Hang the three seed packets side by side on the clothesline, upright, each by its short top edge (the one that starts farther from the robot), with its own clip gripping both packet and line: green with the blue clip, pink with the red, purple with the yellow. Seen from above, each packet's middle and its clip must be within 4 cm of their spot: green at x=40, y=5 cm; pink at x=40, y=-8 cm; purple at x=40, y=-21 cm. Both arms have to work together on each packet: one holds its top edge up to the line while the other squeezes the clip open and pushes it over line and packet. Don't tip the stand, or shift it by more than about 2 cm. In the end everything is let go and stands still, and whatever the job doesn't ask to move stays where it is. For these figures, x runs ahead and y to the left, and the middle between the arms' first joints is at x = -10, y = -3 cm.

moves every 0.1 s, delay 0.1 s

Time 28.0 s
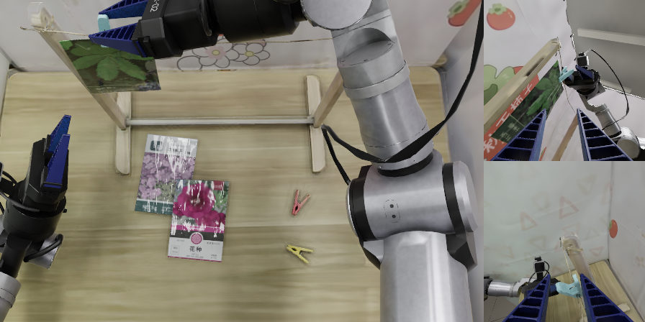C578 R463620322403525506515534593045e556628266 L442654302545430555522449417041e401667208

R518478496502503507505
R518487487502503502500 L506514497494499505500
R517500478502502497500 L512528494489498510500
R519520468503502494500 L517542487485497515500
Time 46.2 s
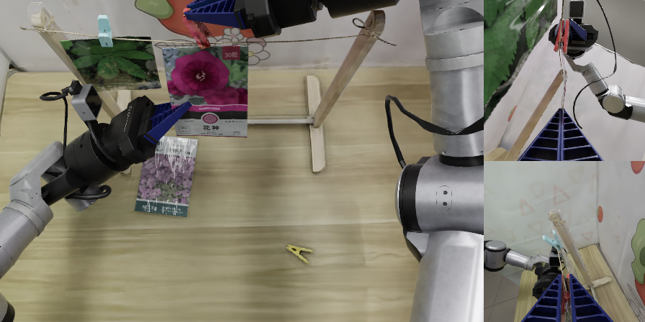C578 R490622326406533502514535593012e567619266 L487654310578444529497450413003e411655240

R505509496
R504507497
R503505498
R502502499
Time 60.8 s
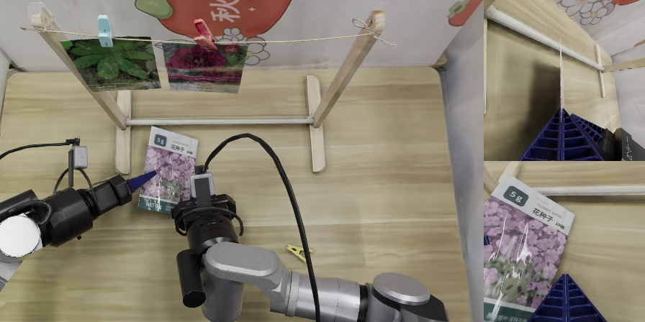C578 R485731289475572565597524511008e565669226 L462721297569550553561421496003e388656208

R536473471476520521500 L522476486502504502498
R545481468476523518509 L528474482503505500498
R549486468476526516508e536491464 L533471482505505497498
R551493467476528514511e530491459 L538468482508505494498e502505492
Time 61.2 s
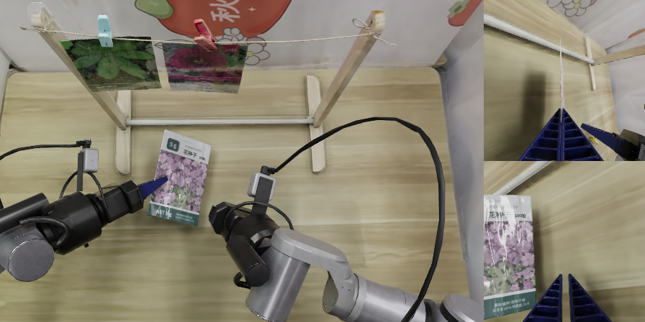C578 R503725274472586543583544465014e581664217 L473711290571548551560421489003e383650210

R553497469477531512508 L540466483510504493498
R551501472478533510511 L544461487513504489498
R548503474479534510507 L547456490516505487498
R541505479482532509510 L546456496517505486498e504486542
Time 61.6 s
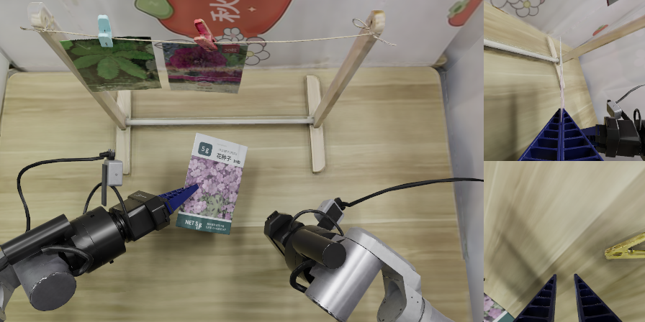C578 R524725260473593523547534418027e591660201 L490696285580527554548418470003e385652212

R535507484484531507508 L545454501518505485498
R527508487486531506511e495500470 L540453509521506486498
R523508490488530506508e490503471 L539450515522506483498
R516507492489528507511 L534449523523505483498
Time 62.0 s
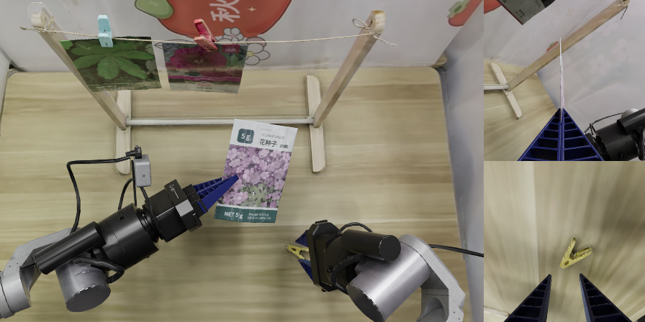C578 R536729254472595514503516401040e592658189 L508674288586490550524421443003e393651228

R514507496491526506507 L531451528523504483498
R509506499494522505500 L525454532522503484498
R506505500495519504500 L520458533520503486498
R503503501497515503500 L513467529515502490498
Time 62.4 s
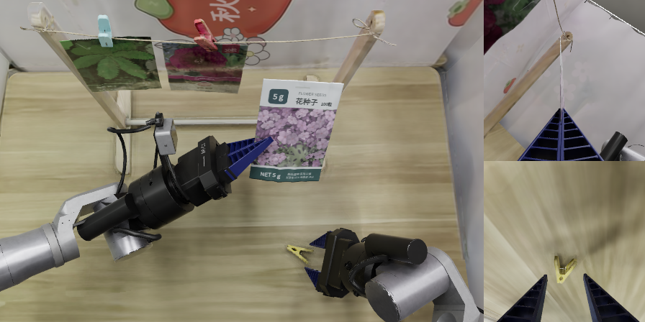C578 R540732252469594513469503405047e589659182 L519654300582455537502439421003e410652242

R501502502498511502500 L510475524512501493498
R500501503499507501500 L505484516508500495498
R501500503500504501500 L503489511505500497498
R501499502 L501494505
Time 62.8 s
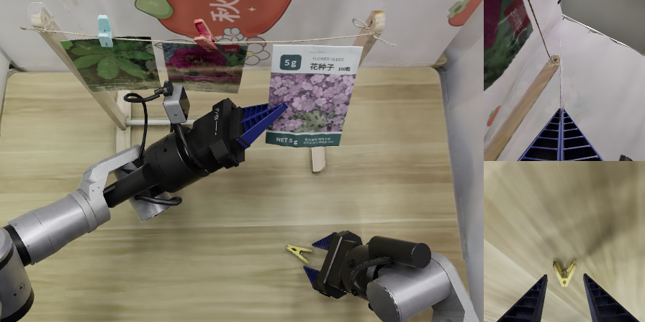C578 R540732252469594514459499409047e586660180 L522647307578445530497449414003e422651248

R501499502 L501496502
R500499502
R500499502
R500499502 L500498499
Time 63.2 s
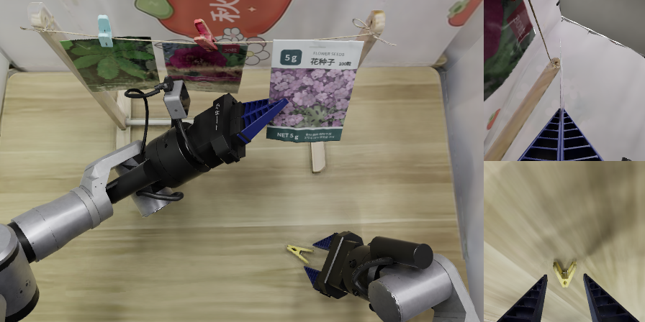C578 R540732252469594514458499409047e586660179 L522647308578445530497449414003e424651249

L500498499
hold
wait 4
R501501499
R503502497500502500500
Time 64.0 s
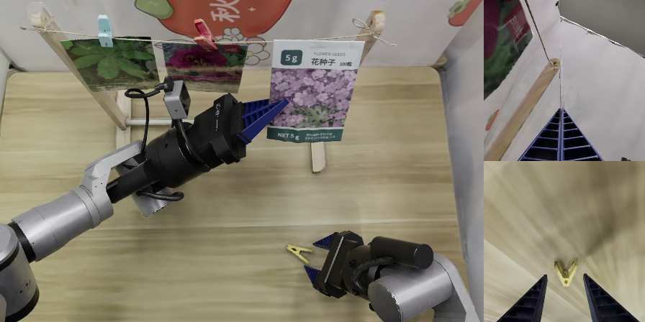C578 R540732253468594515458500409047e586660179 L522646307578444529497450414003e424651249

R503507497
R501510498
R500510498499500500493
R499508499499500500493
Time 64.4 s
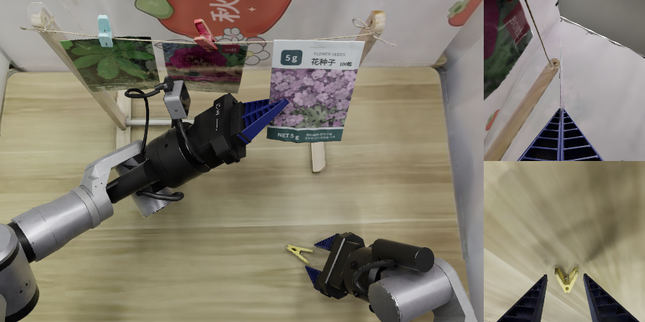C578 R541735252469594515456500410045e585660178 L522646307578444529497450414003e424651249

R499505500500500500463
R499502499500500500466
R500501499499500500480
R500501498
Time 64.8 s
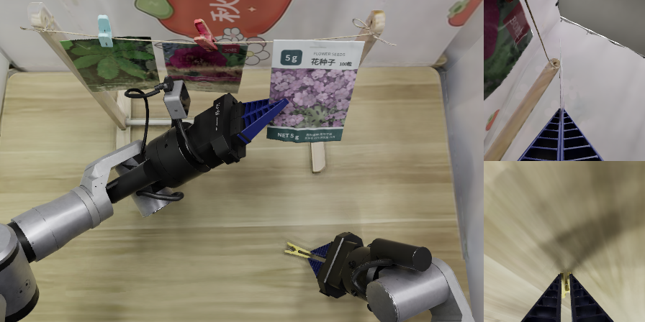C578 R541736252469594515456500410012e585660178 L522646307578444529497450414003e424651249

R500501498
R500501498
R500501498500500500504
R500501498
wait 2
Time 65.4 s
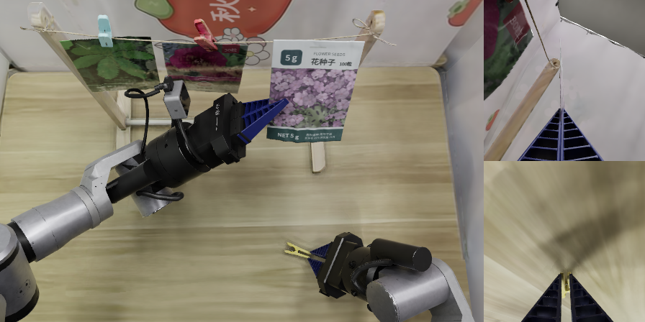C578 R541736252469594516456500410012e585660178 L522646307578444529497450414003e424651249

hold
R500493500503494499500
R500484502506489499500 L500501501
R499462509514479500500 L500502501
R500445515520470500500 L500503501
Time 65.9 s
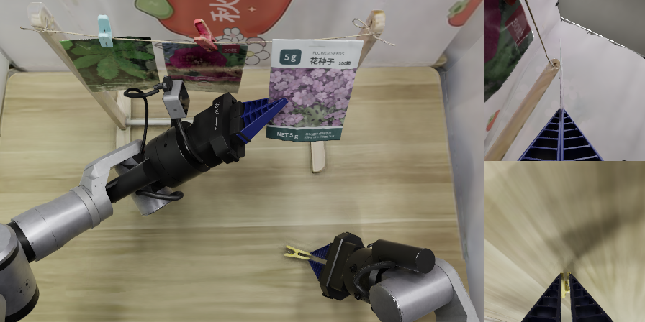C578 R540729253466592518474509404012e590656179 L522646308578444530497450413003e424651249

R500437520522468499500 L500503501
R499436523523469499500 L500503501
R497435526523471499500e522477515 L501502501
R497435528523472499500 L501502501
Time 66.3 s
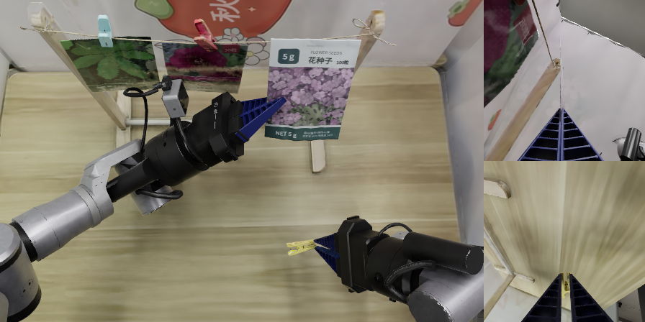C578 R539703260455585528518539410012e602645184 L522647308578444530497450414003e425651249

R496435531523472500500 L501503501
R496437532522474500500 L501503500
R497439533522476499500 L501502500
R496438534522476499500 L500502501
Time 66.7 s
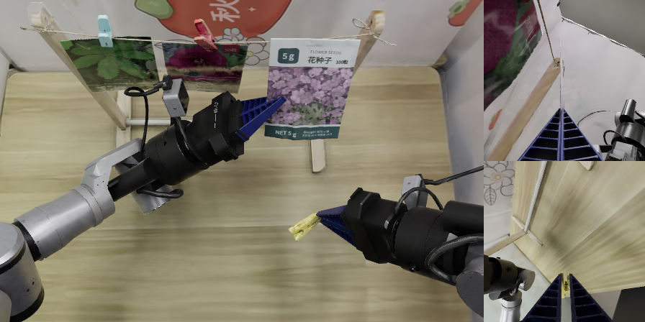C578 R537677272442575532550564441012e608638196 L521648309578444530497450414003e426651249

R495439536522477500500 L500503501
R494439537522478500500 L501503500
R494439538522478500500 L501502500
R493440538522478500500 L501502500
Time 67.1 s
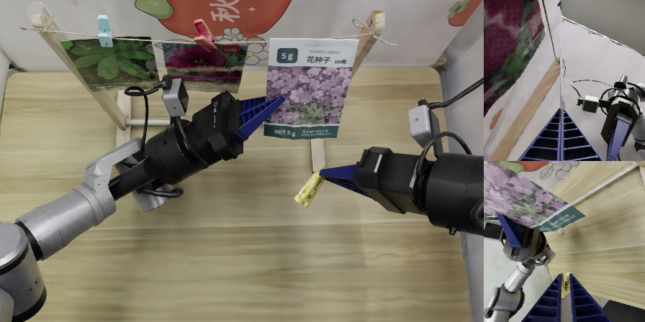C578 R534652286431565532564576484012e609632214 L521649309578444530497450414003e427651249

R492442539522478500500 L501502501
R491442540522478499500 L501502500
R491445541523478499500 L500502500
R491447541524478499500 L501503500
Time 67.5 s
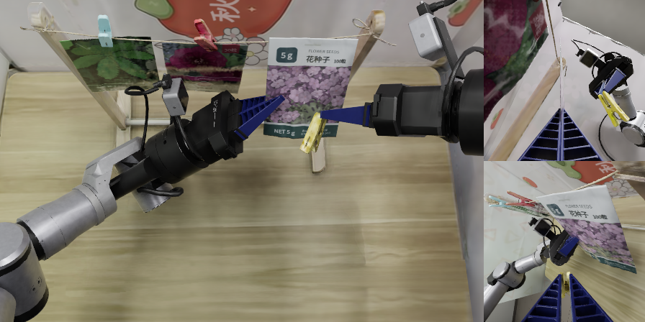C578 R531630302422556526562571532012e603623236 L521649310578444530497450413003e427651249

R489452540524478498500 L501503501
R489455540525478497500 L501503501
R490468537525478495500 L500502501
R491478534525478494500e465458529 L500502501
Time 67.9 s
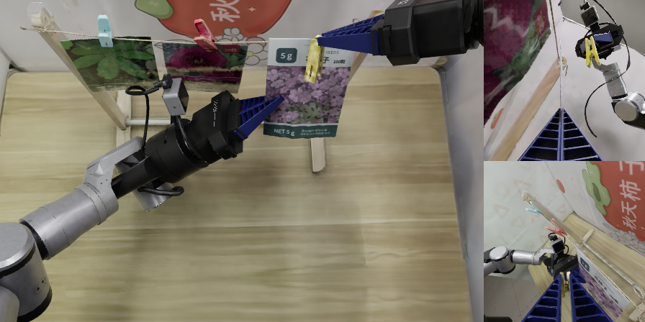C578 R528614318417553519548547574012e590611254 L521650310578444529497450413003e428652249

R493495524521481493500e475468517 L500502501
R497508517518485492500 L501502501
R498514509512490494500 L501502501
R498510504507494496500 L500502501
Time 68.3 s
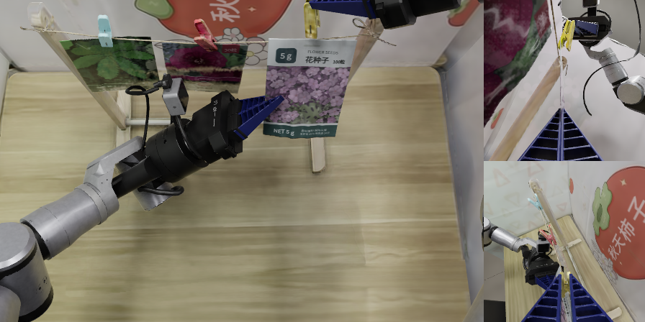C578 R526615325419557514531521593012e582603260 L521650310578444529496450413002e429652249

R499506502504497498500 L500502501
Re502497498 L500502501
Re503496498
hold
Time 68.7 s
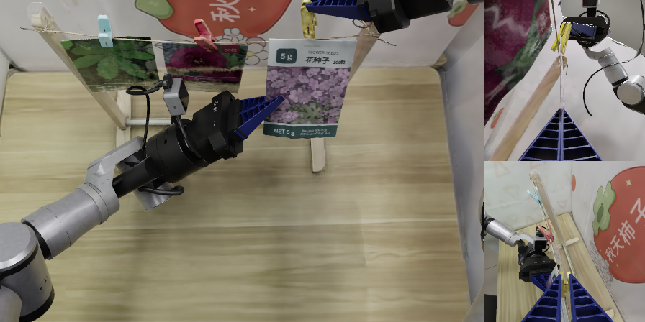C578 R526617326420558514529518594012e582603260 L521650310578444529496450413002e429652249

R499498500
R499497500
hold
hold
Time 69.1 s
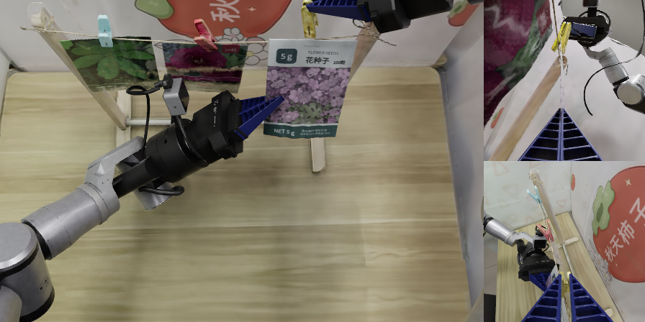C578 R526617326420558514529517594012e582603260 L521651310578444529497450413002e429652249

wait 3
R500501497
R499502494
R501507494
R502511496
R503513497
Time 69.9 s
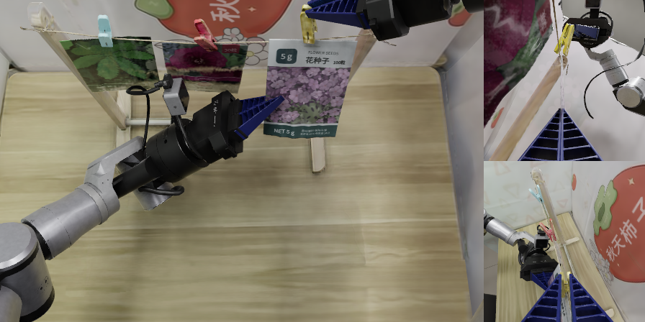C578 R526619324420558514528517594012e585604258 L521651310578444529497450413002e429652249

R503512497e510501493
R503510498e509498493
R504510499
R502508499
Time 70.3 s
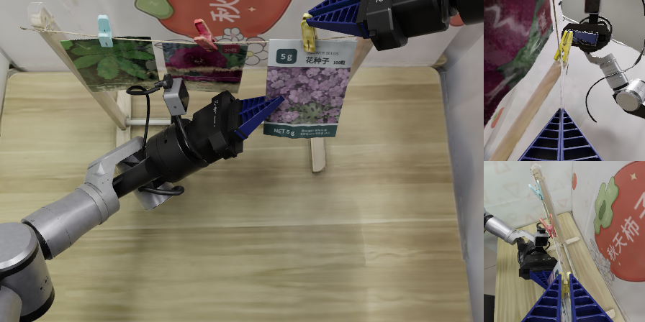C578 R526621323419557515528516595012e588605256 L521651310578444529497450413002e429652249

R502508499
R502506499
R502506499
R502505499
R502505499
R502505499
R502505499
R503506501498500499515
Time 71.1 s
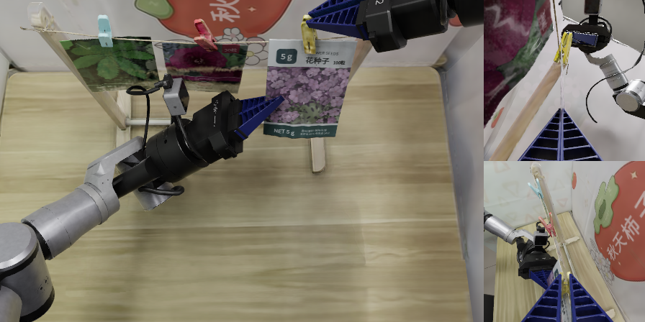C578 R526621323419557515528516595012e588605256 L521651310578444529497450413002e429652249

R503506504498500499515
R503506506499500497518 L500500500500500500514
R502505507499499495510 L500500500500500500513
R501504504498498494505 L497500498501498498530
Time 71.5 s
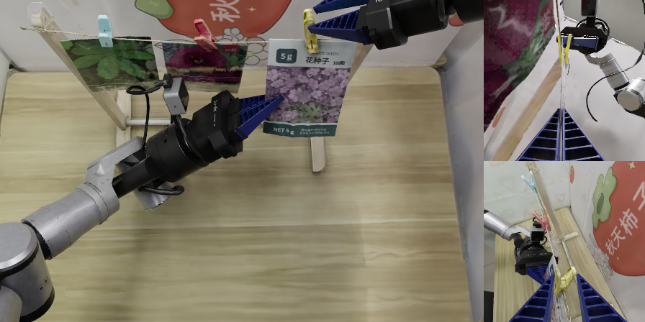C578 R528625325422562513529517594034e586604258 L521651311578445530497449414013e429653248

R499503500498499495500 L494501497501495496523
Re500492499 L486505495500489492518
R499500498e503493498 L479507493500484488508
R501499498 L479508491500485488500
